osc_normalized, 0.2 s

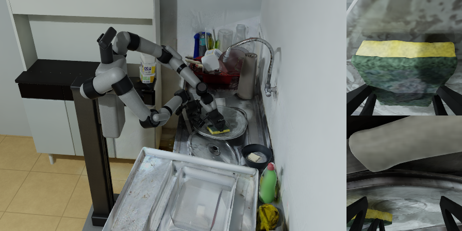R 434 198 16, 44 8 -89, -2 100 8, 89. L 550 121 10, 34 6 -94, -46 88 -11, 64. Camera 496 -1528 1208, -10 82 -56, 99 12 0

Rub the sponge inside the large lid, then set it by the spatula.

[-0.002, 0.000, 0.000, 0.000, 0.000, 0.000, -0.99, 0.128, -0.001, -0.003, -0.011, -0.073, -0.001, 0.49]
